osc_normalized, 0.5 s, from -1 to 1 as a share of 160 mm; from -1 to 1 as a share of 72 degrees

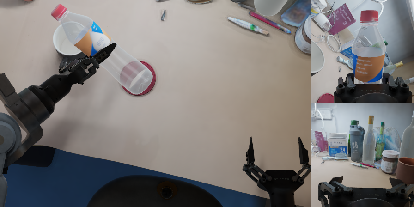R 301 -205 129, 95 15 -27, 16 -99 1, 103. L 425 190 179, 79 -57 -24, -10 -50 86, 59. Camera 163 39 1080, 17 3 -98, 17 -99 0

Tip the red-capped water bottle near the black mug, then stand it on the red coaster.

[0.000, 0.000, 0.000, 0.000, 0.000, 0.000, -1.00, -0.004, 0.002, -0.010, -0.178, 0.135, 0.052, 0.13]
